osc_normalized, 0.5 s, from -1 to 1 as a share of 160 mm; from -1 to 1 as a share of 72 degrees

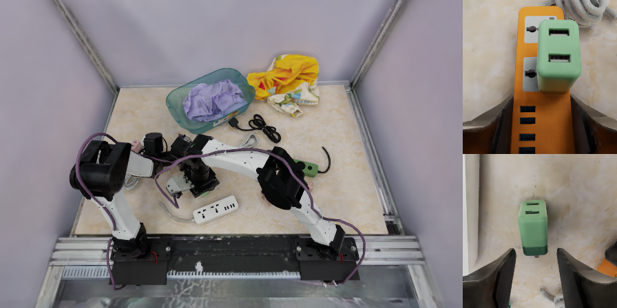R 220 94 47, -15 18 -97, 79 62 -1, 46. L 345 138 18, 37 -86 -35, -92 -40 0, 49. Camera -112 -22 857, 49 3 -87, 0 -100 -3

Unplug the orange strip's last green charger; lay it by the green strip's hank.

[0.492, -0.100, 0.295, 0.265, 0.157, -0.081, -0.25, 0.000, 0.000, 0.000, 0.000, 0.000, 0.000, 0.81]
